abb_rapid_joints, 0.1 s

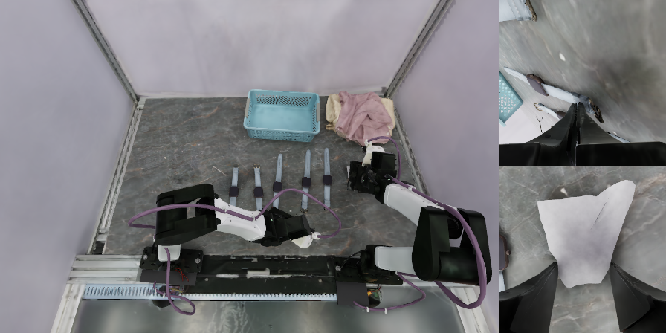R joints -3 78 29 -3 1 0, 298 -322 30, 62 -3 -79, -5 -100 0, 57. L joints -78 109 54 -10 -32 44, 181 -28 16, 58 -26 -77, -70 33 -64, 2. Camera -128 25 869, 50 6 -87, 6 -100 -3
T_ROB_R: MoveAbsJ [-2.5,77.9,29.3,-3.5,1.1,0.1], vmax, fine, tool0;
T_ROB_R: g_MoveTo 56.6;
T_ROB_L: MoveAbsJ [-77.8,108.6,54.0,-10.0,-31.8,43.8], vmax, fine, tool0;
T_ROB_L: g_MoveTo 1.9;

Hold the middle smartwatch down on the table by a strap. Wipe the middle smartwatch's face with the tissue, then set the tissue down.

T_ROB_R: MoveAbsJ [-2.5,78.6,29.9,-4.1,1.3,0.2], vmax, fine, tool0;
T_ROB_R: g_MoveTo 51.0;
T_ROB_L: MoveAbsJ [-77.8,109.1,53.7,-10.2,-31.1,43.9], vmax, fine, tool0;
T_ROB_L: g_MoveTo 2.9;
